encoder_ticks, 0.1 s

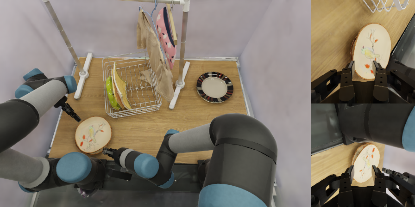R joints -113 -80 146 -203 -93 -102, 78 188 145, 33 66 -68, 8 70 71, 38. L joints -168 -87 128 -99 -113 61, 268 401 99, -39 -48 -78, -55 -56 62, 38. Camera -118 -35 981, 47 2 -88, 1 -100 -1
758,1141,3704,-262,995,888,38,134,1053,3507,920,765,2746,38

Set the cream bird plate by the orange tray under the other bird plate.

758,1141,3704,-262,995,888,38,136,1033,3490,952,765,2746,39
